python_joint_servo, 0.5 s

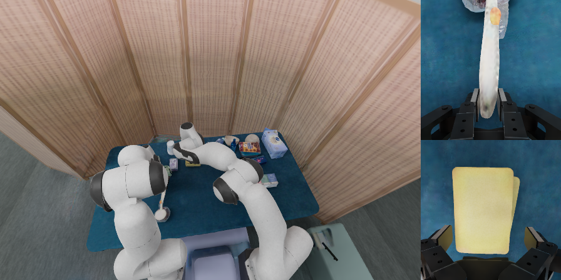R joints 35 51 -4 -75 3 126 67, 628 150 75, 1 -1 -100, -99 -16 0, 85. L joints 9 17 3 -137 -14 134 158, 414 313 52, -27 -22 -94, -5 98 -22, 20. Camera -81 59 1148, 63 -4 -78, -3 -100 3
right.servo_j([0.615, 0.890, -0.065, -1.305, 0.047, 2.192, 1.175])
right.gripper.move(0.085)
left.servo_j([0.157, 0.305, 0.055, -2.383, -0.248, 2.347, 2.757])
left.gripper.move(0.020)

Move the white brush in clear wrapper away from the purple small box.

right.servo_j([0.596, 0.916, -0.052, -1.273, 0.050, 2.190, 1.168])
left.servo_j([0.178, 0.315, 0.028, -2.383, -0.222, 2.382, 2.749])
left.gripper.move(0.000)
